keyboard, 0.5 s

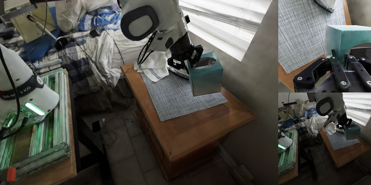R 162 371 439, 42 91 -3, 90 -42 -5, 18. Camera 815, -9 74 67, 99 12 0

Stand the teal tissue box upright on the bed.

> a11 r87 w26 q6 x1
